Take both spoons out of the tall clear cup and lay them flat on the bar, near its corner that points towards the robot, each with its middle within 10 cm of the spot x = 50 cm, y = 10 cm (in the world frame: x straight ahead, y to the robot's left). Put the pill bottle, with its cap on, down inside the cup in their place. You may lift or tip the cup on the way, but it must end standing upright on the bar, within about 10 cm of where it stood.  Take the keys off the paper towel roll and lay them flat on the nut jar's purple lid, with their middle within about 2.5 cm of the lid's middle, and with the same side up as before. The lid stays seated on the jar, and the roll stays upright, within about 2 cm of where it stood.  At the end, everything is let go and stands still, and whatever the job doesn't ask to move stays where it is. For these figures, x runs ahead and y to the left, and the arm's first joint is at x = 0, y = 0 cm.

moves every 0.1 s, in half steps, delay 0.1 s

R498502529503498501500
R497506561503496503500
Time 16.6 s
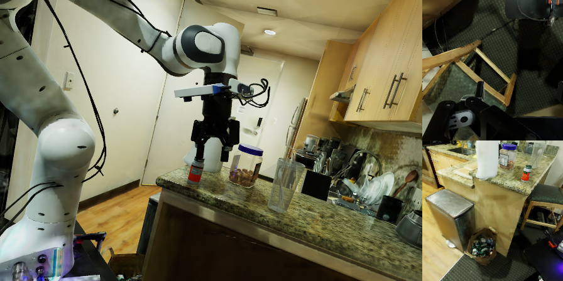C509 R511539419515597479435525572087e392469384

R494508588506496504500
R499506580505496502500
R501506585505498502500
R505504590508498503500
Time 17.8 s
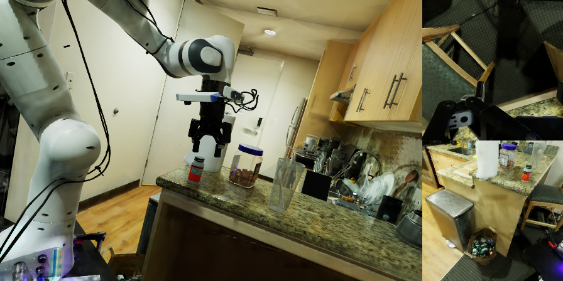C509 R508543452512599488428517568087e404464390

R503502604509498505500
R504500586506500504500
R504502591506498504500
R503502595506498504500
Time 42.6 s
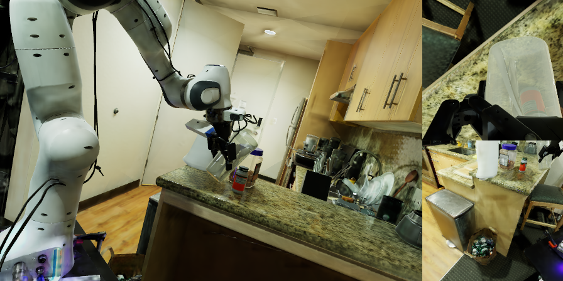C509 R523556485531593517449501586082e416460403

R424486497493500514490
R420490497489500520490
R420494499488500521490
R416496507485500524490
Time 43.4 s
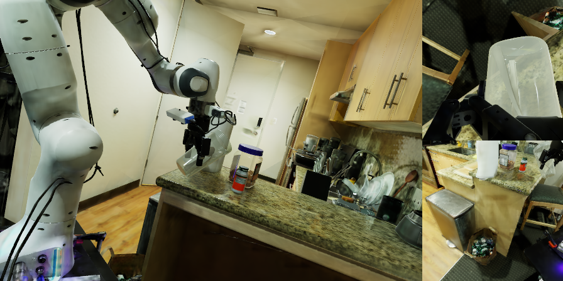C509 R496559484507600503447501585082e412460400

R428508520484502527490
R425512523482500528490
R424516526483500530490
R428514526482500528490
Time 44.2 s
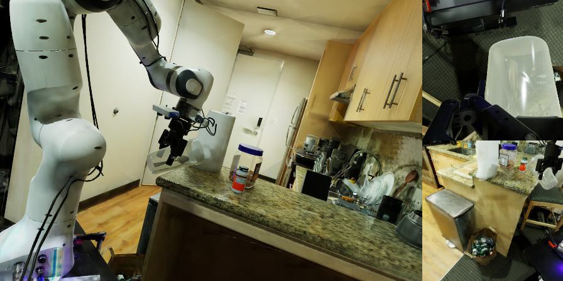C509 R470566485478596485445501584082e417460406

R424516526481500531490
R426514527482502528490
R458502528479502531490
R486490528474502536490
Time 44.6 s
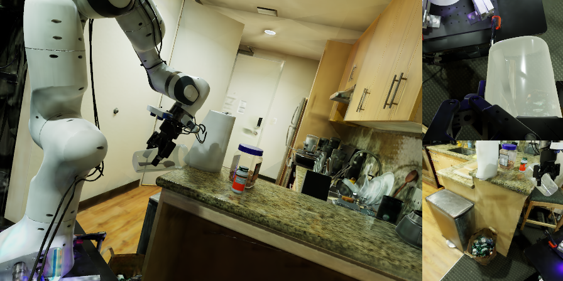C509 R459569485466591477444500583082e422459411

R512480532472504541490
R529478535471504544490
R541468538472504545490
R547458540472504545490
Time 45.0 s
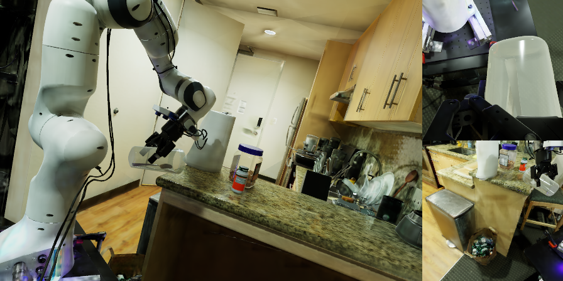C509 R457566486449578464444502583082e433462423

R550450543473502547490
R551446545473502547490
R554446546475502546490
R556448547475502546490
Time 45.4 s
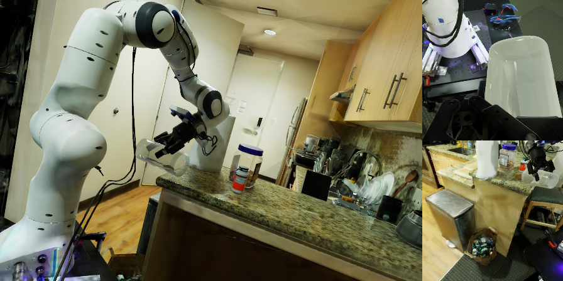C509 R461558489433559454444502583082e446468435

R549466539483502534490
R540482535489502520490
R529492526496502511490
R520490520
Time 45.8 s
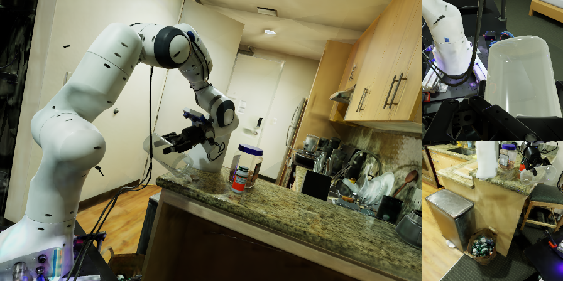C509 R465555492427546450444501583082e454474443

R516488515
R512488512
R511492510
R510498507
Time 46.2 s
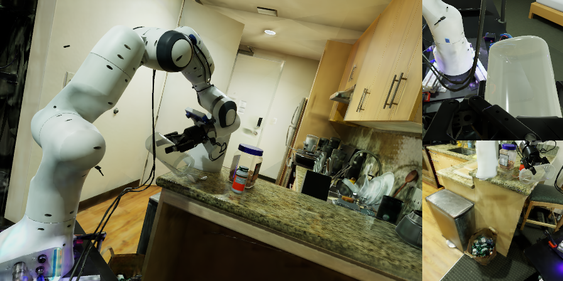C509 R466554494426545450444500583082e456476445

R506502504
R501504502
R498504501
R496500500
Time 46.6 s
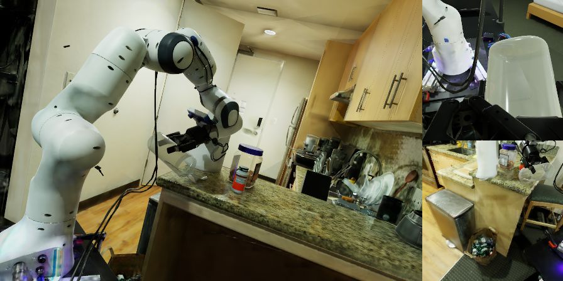C509 R467554494425544451445500584082e457476445

R496498500
R496498500
hold
hold
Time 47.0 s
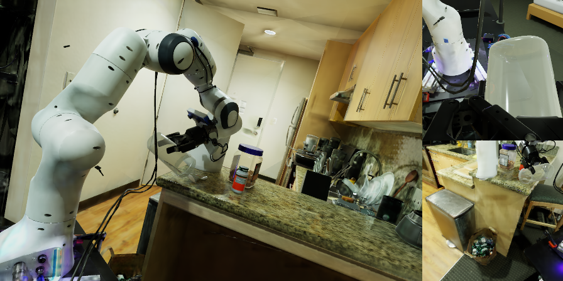C509 R467554494425544451445500583082e457477445

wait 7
R484502509500500496490
R469504518
R456506533
R446510542502500495490
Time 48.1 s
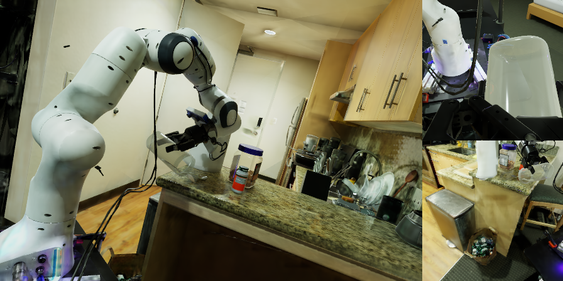C509 R465553496425544451445500583082e457476445

R432516520503500492490
R421518494505500491490
R420518473505500491490
R414514456507502490490
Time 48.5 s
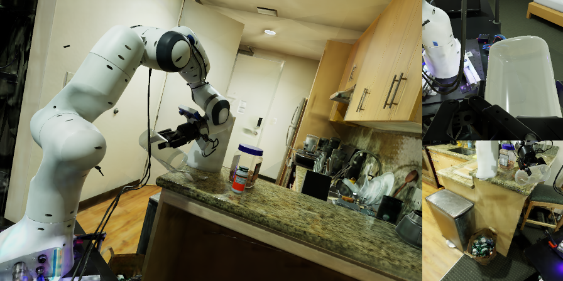C509 R455554498427546450444501583082e452474444

R409514449506502489490
R413514449507504490490
R411516448507502490490
R408518447508502490490
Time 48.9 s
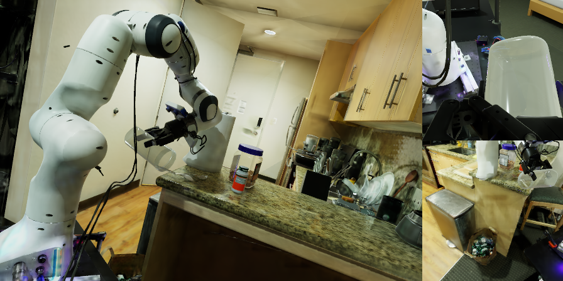C509 R444554492428548450444501583082e444468437

R414518451508502490490
R428508438514502478490
R444498424521502469490
R461494428521504469490
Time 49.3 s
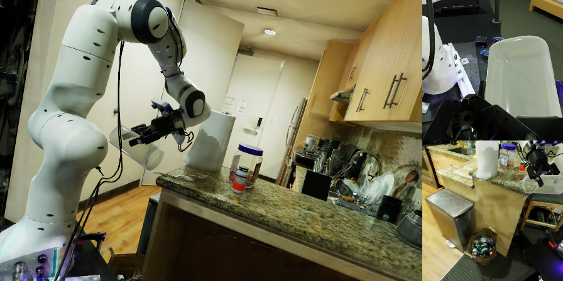C509 R434555485431553452444502583082e435463427

R504494446526502464490
R546500466528500461490
R569506482526500464490
R590508490526498464490
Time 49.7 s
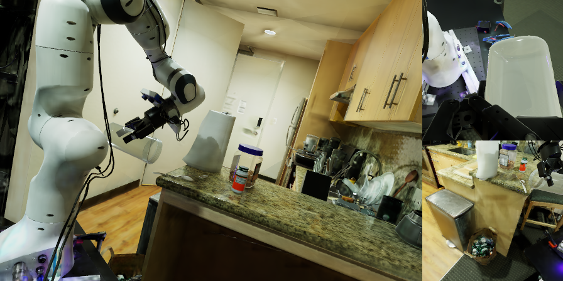C509 R435552480440569459445502584082e424460414

R602508493526496466490
R596510494525494469490
R599506495527492468490
R600506494528492465490
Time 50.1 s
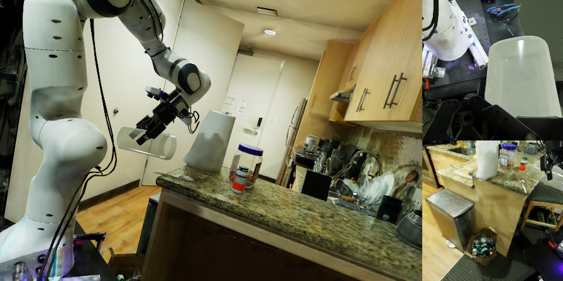C509 R448552480452581467447502585082e419459409

R593504493525492467490
R595502492526490466490
R600502494526490464490
R594502495525490467490
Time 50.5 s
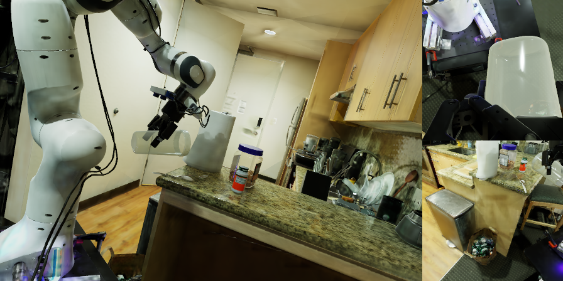C509 R459551480464590475447502585082e416460405

R598502493525490467490
R602502493526488464490
R596502494523488468490
R599502495524488465490
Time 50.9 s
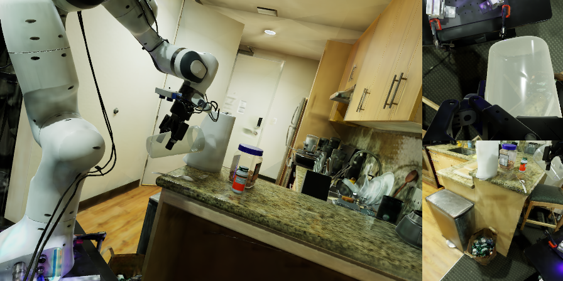C509 R472550480479597485447501585082e412460401

R603502495526488464490
R595504497522488466490
R597504496522488466490
R601504496523488463490
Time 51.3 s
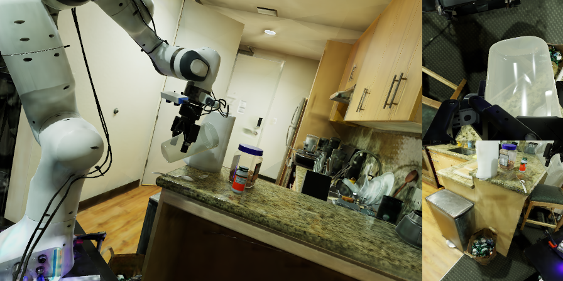C509 R487550481496600497447500585082e409461397

R593506497520488467490
R597506496516488468490
R600508498514490472490
R608508501514492472490
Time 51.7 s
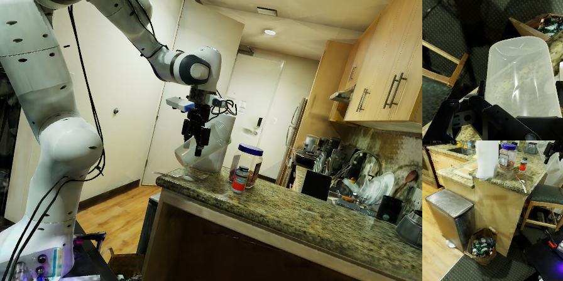C509 R498550481509599506447500585082e408462396

R589508503510492478490
R593512506508492479490
R599516510508492479490
R611518511509492476490
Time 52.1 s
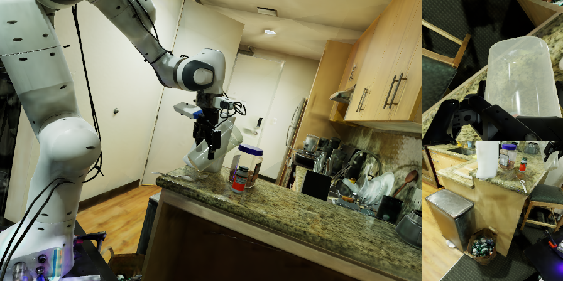C509 R511550482521597513449500586082e409461398

R594518508506492480490
R596520509504492480490
R600520512505492478490
R612518515506492475490
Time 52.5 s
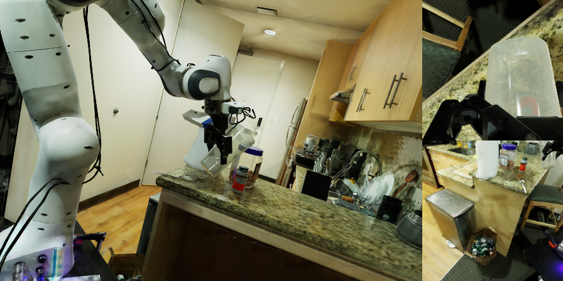C509 R523552482529594517450499587082e414460402

R596518514504492479490
R601518514504492479490
R605516518505492478490
R616514520506492475490
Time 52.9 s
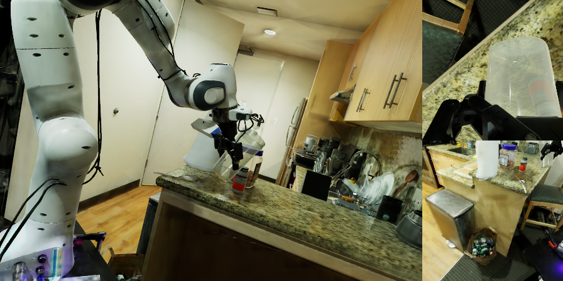C509 R535553483538590521452499588082e420459406

R600514516504492479490
R604516517504492479490
R608516519504492479490
R616516520506492475490
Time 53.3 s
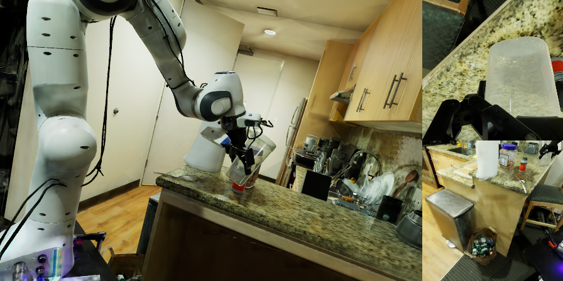C509 R545555485544586525454499589082e426459410

R600516516504492479490
R602518517503492477490
R606518520503494477490
R616516522506494473490
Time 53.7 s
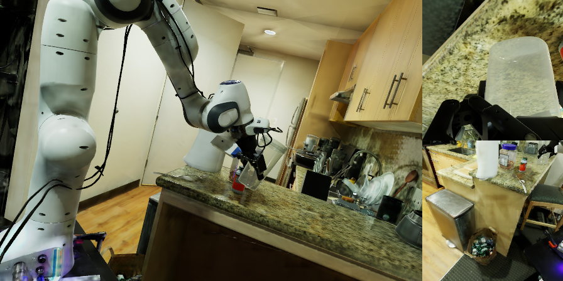C509 R559556486553580528455498589082e436461415

R600516518503494477490
R602524522502494475490
R606528525504494474490
R609530527506494471490
